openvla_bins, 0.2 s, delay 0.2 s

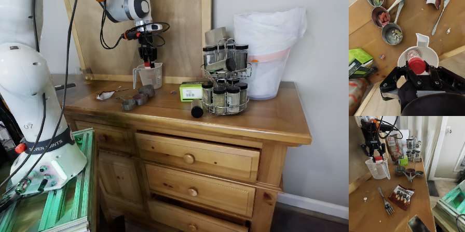R -133 -268 1046, 8 90 44, -64 -29 71, 53. Camera 351, -9 -88 -46

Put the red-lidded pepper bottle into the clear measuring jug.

128 128 128 128 128 128 38
